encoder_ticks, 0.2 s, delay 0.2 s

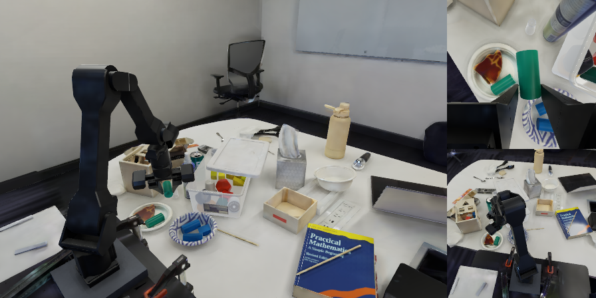R joints 32 114 54 -13 -5 -22, 306 206 123, 20 22 -96, 81 -58 3, 26. Camera -104 -474 646, 63 64 -44, 70 -72 -3
2408,3346,2660,1897,1992,1794,26

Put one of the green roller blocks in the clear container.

2262,3384,2856,1693,2000,1856,14
